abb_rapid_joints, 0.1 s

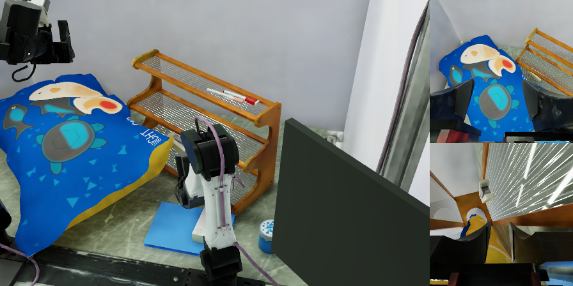R joints 32 101 24 48 23 99, 359 -121 58, 90 10 -43, -42 -9 -90, 33. L joints -41 76 110 -59 -44 -21, 296 199 456, 95 10 -30, 13 -99 5, 87. Camera -710 -437 1030, 77 17 -61, 21 -98 0
T_ROB_R: MoveAbsJ [31.8,100.6,24.0,48.4,22.9,99.0], vmax, fine, tool0;
T_ROB_R: g_MoveTo 33.1;
T_ROB_L: MoveAbsJ [-41.4,75.7,110.0,-59.4,-44.2,-20.6], vmax, fine, tool0;
T_ROB_L: g_MoveTo 87.5;

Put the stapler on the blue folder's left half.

T_ROB_R: MoveAbsJ [30.2,106.0,30.3,52.6,16.4,100.5], vmax, fine, tool0;
T_ROB_R: g_MoveTo 32.4;
T_ROB_L: g_MoveTo 87.6;
